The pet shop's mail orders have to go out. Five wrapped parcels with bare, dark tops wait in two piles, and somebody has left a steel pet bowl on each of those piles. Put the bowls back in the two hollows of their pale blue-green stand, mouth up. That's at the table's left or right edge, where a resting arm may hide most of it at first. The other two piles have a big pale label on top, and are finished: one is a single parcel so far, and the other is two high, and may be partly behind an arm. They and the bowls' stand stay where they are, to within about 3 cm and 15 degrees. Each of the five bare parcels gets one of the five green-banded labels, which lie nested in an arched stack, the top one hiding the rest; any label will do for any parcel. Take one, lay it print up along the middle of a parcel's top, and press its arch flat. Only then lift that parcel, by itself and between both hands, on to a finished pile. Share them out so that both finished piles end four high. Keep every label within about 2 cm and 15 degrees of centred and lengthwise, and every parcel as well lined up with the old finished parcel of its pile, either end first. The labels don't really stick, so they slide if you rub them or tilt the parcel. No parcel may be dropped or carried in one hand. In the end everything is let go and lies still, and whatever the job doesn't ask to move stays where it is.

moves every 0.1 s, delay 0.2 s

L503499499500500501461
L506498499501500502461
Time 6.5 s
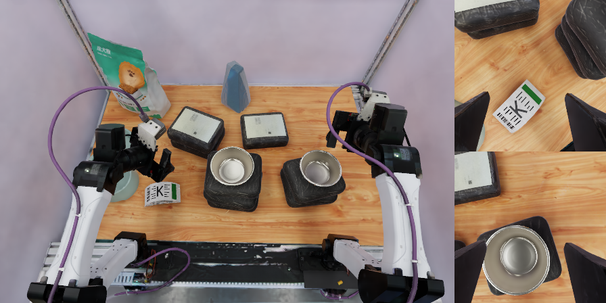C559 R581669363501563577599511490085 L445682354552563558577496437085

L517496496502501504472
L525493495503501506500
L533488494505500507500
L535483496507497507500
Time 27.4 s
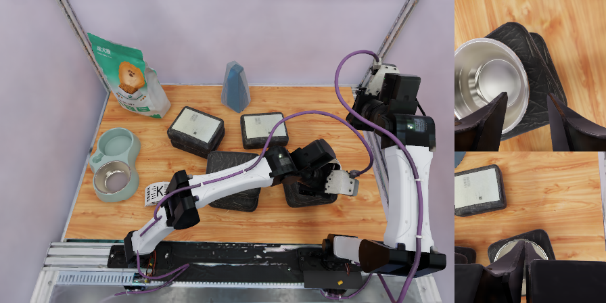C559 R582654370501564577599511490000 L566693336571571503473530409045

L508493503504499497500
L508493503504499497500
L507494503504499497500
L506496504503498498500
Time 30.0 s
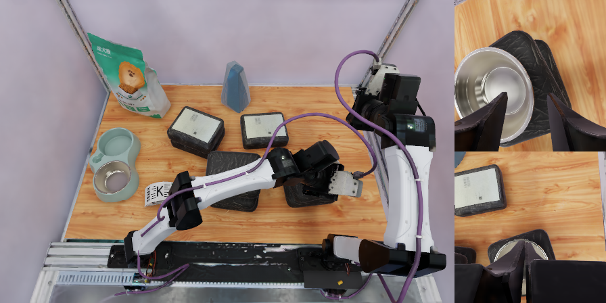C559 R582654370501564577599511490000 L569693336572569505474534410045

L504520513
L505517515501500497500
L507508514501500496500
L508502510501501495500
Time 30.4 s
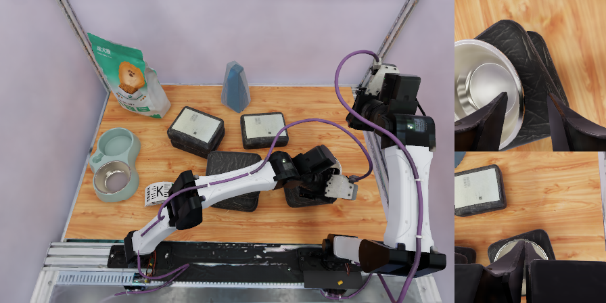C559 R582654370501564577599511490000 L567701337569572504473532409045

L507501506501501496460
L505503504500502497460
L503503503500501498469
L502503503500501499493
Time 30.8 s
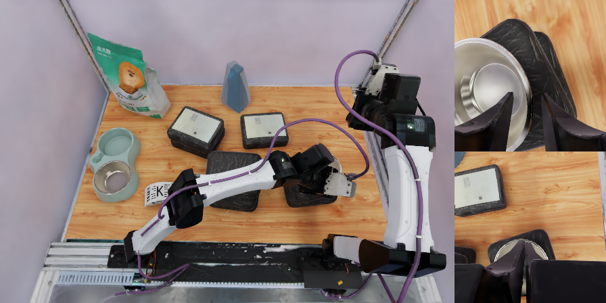C559 R582654370501563577599511490000 L569702340571570505474533409020

L501503503499501499493
L501503502499501500493
L501503502
L500503501
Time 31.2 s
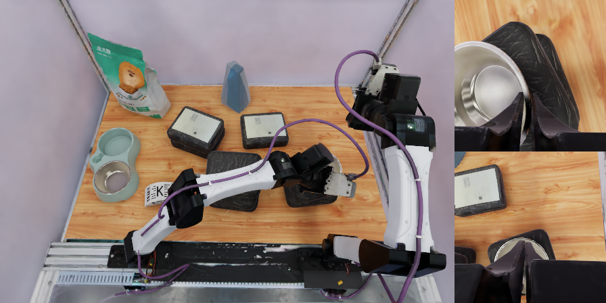C559 R582654370501563577599511490000 L569702340572569505474534410008

L500498500
L500493500
L498483501500497500493
L495475502500495500493
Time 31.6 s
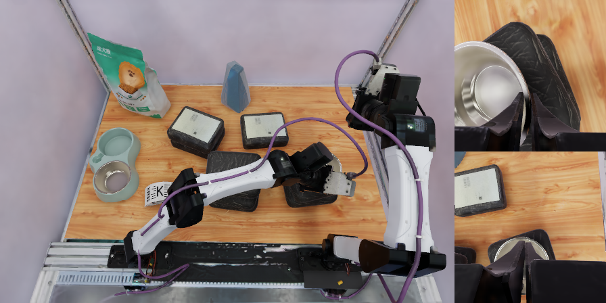C559 R582654370501563577599511490000 L569701340573569504473534410008

L484470506500492500493
L472468510500489500493
L460466514500487500493
L452457516501486498493
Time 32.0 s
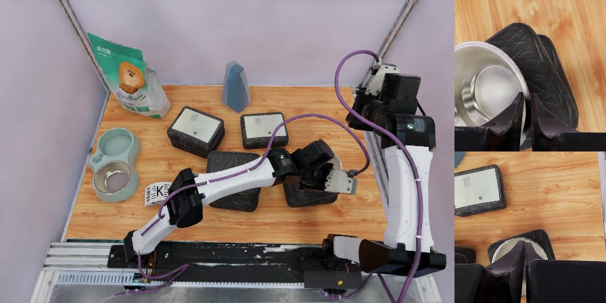C559 R582654370501563577599511490000 L568699340572570504474532409008

L454449517503487496493
L456449516503488495493
L457455515503489496493
L455463514503489498493
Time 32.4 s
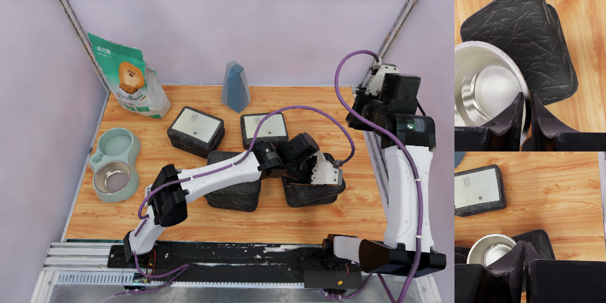C559 R582654370501563577599511490000 L555694344569571510482530406008

L466471511503491498493
L464474511502491499493
L460475511502490499493
L452477513502489499493
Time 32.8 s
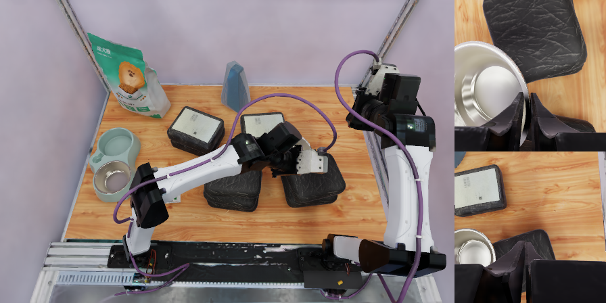C559 R582654370501563577599511490000 L545687348570570515490530405008

L461476511502491498493
L462476511503491497493
L462479511503491498493
L454486512502490499493
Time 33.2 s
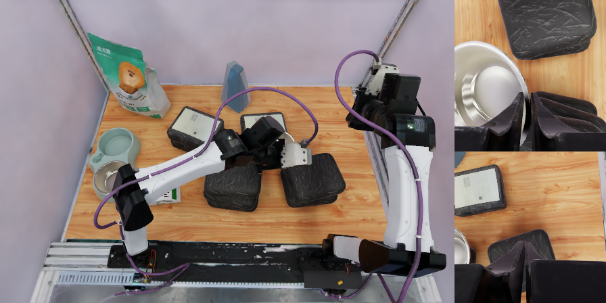C559 R582654370501563577599511490000 L533684352568570519496530405008

L465485511503492498493
L463483511503492497493
L463483510503493497493
L457486511503492498493
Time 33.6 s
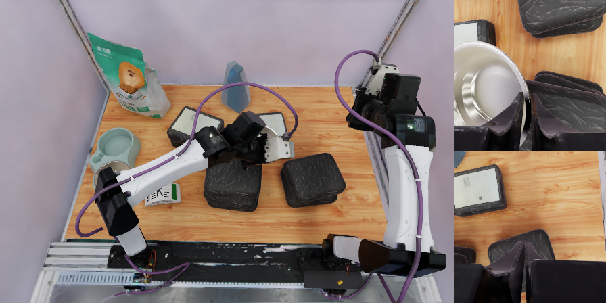C559 R582654370501563577599511490000 L521683355566571524503529404008

L467484510503494497493
L467484508503495497493
L466487507503495498493
L458490509502494499493
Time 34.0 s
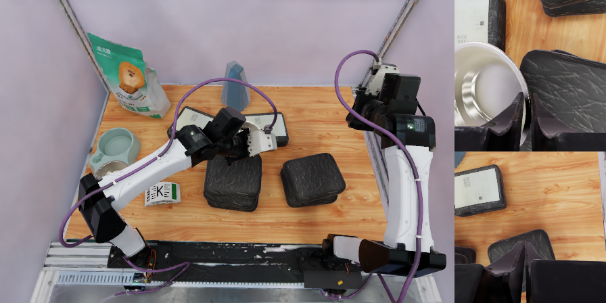C559 R582654370501563577599511490000 L510682359565571529511529405008

L467489507503496499493
L466489506502496499493
L464492504502497499493
L456495506501495500493
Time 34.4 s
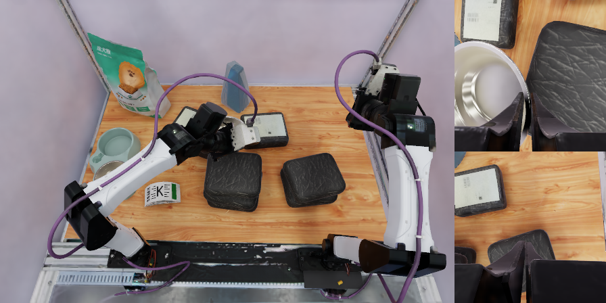C559 R582654370501563577599511490000 L499681363563570534518530406008

L465494504501496500493
L468495504502497500493
L468500503501498500493
L459505506501496500493
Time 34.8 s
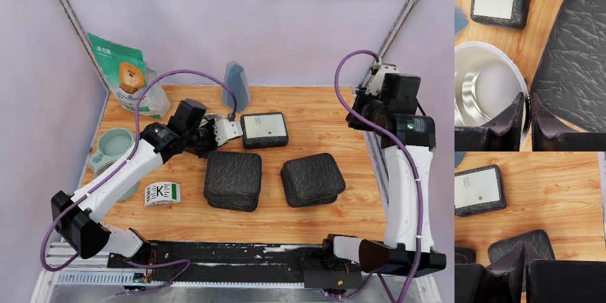C559 R582654370501563577599511490000 L487681367561569538525529408008

L468501505501497500493
L470501503502497500493
L471502503502498499493
L463508505501497499493
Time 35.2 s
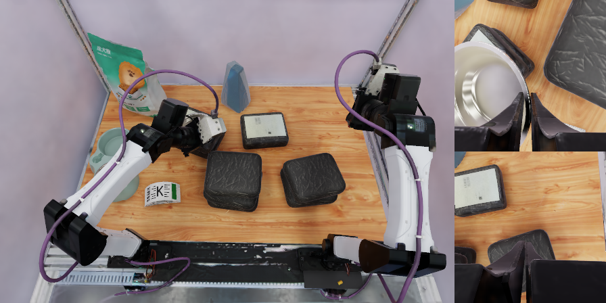C559 R582654370501563577599511490000 L475683370558570542531528409008

L470503506503497500493
L473502507503498500493
L474502506504499499493
L467504509504497499493
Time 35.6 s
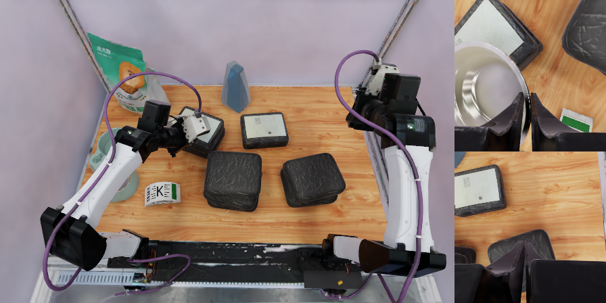C559 R582654370501563577599511490000 L464688372555571544537527411008

L472502508504497499493
L474501508504498499493
L474501509504499499493
L465504511504497499493
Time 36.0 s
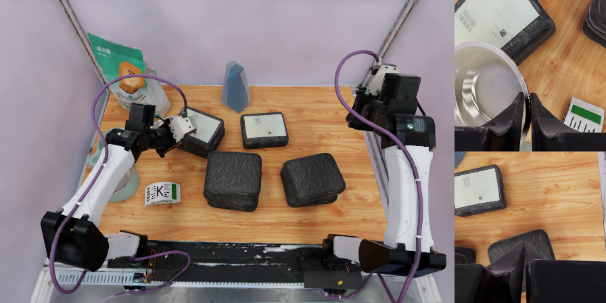C559 R582654370501563577599511490000 L453692374552571547542526413008

L474502509504498500493
L476505509503499500493
L475507510503500500493
L467511512502498499493
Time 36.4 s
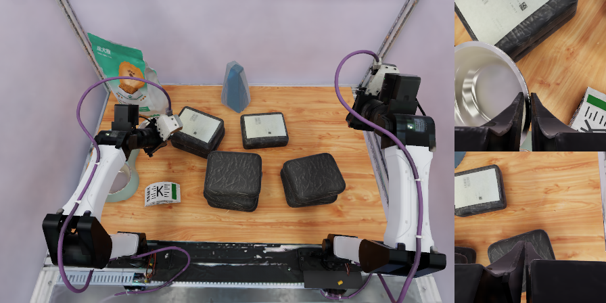C559 R582654370501563577599511490000 L442694377549571551548527416008

L473511510
L475511509501499500493
L475510510501499500493
L467512512501497499493
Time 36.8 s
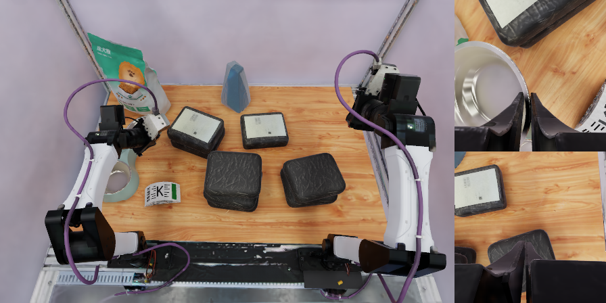C559 R582654370501563577599511490000 L432697380547570554553527419008

L473510510
L475510511501499500493
L475508512502499500493
L466510514502497500493
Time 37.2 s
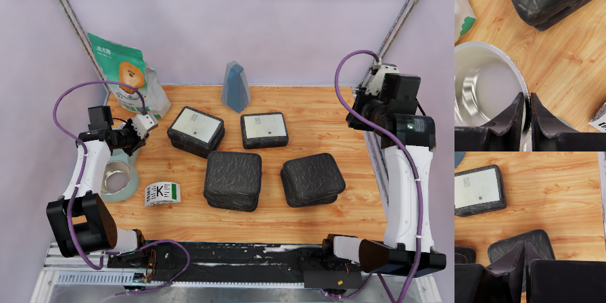C559 R582654370501563577599511490000 L421701383543571556557526422008

L473506512502498500493
L473504514503498500493
L472501516504498500493
L467501519505497500493
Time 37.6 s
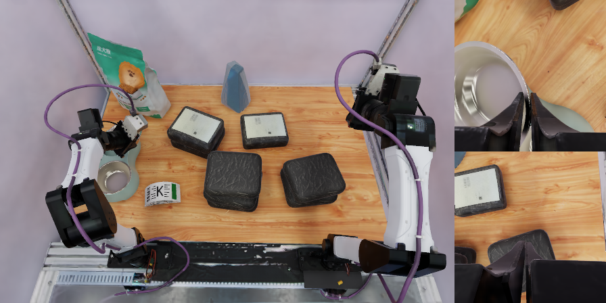C559 R582654370501563577599511490000 L411707385541572556562524425008

L468506518504496501493
L477508515504498501493
L485507514504499501493
L491507511504500501493
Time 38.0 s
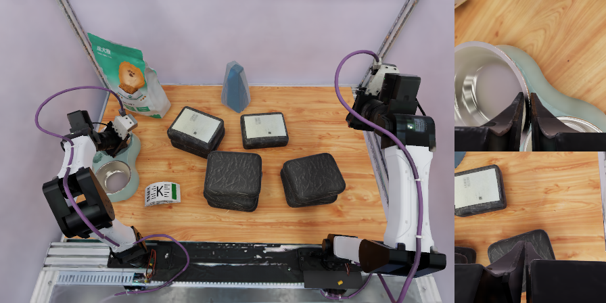C559 R582654370501563577599511490000 L401711388537572559567524429008

L496509508503501500493
L500511505
L502512503
L502511502
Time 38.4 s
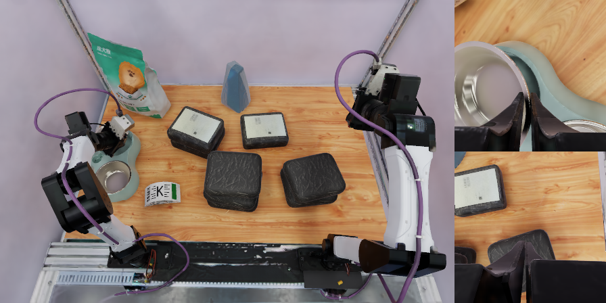C559 R582654370501563577599511490000 L398714390535570562568527431008

L502507502
L502507502
L502508501
L502509501
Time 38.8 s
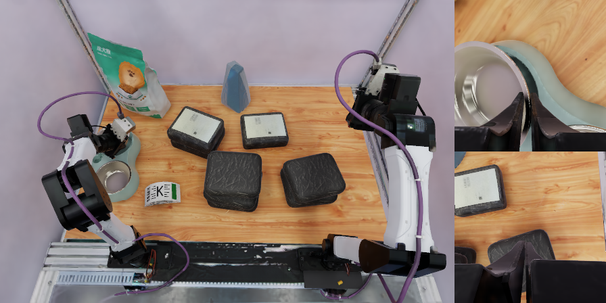C559 R582654370501563577599511490000 L397717390535570562568527431008

L502507500
L502504501
L503502501
L503501501
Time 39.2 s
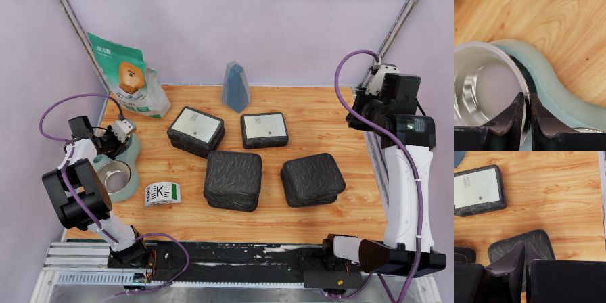C559 R582654370501563577599511490000 L397719390535570562568527431008

L504502500
L504502500
L503502500
L503502500
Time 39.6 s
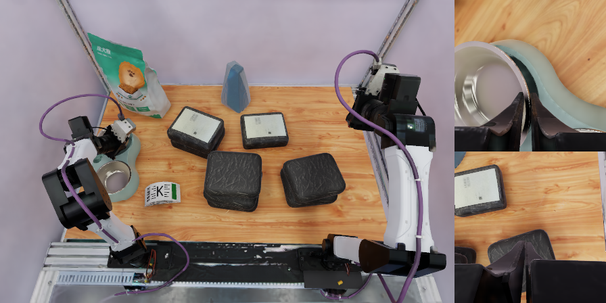C559 R582654370501563577599511490000 L397719391535570562567527431008

L502501500
hold
hold
hold
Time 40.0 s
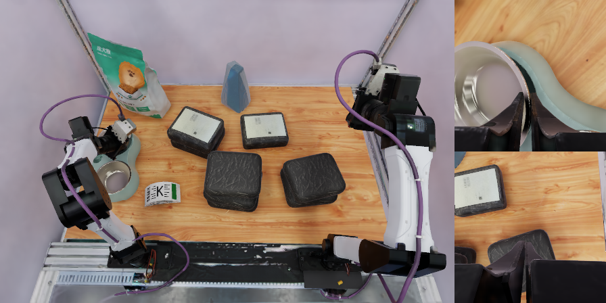C559 R582654370501563577599511490000 L398719391537570562567526430008

L500500501
L500501502
L500501503
L499501504
L499498505500499501517
L498495505501499501517
L498489505501499501516
L497485504
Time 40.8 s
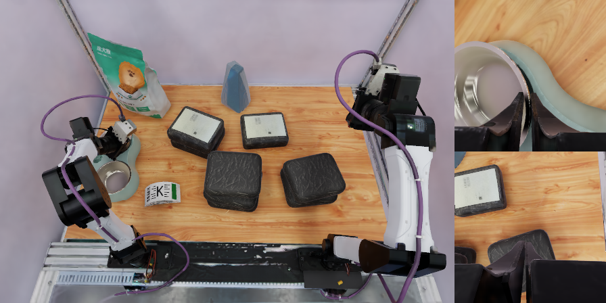C559 R582654370501563577599511490000 L398721391537570561567525430016

L499477503501501501500
L501471501500502501500
L508472493498507500500
L515475484497511499500
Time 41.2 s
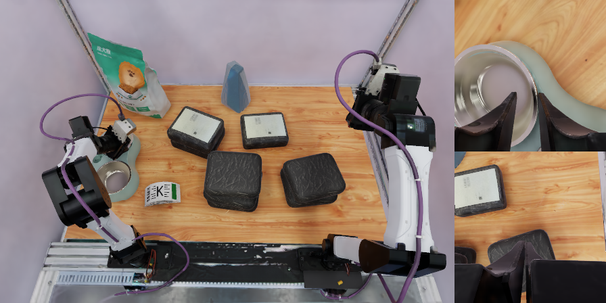C559 R582654370501563577599511490000 L398719391537570560567525430025

L525483472495515498500
L533488463494517497500
L530489467495514497500
L532491465495514497500
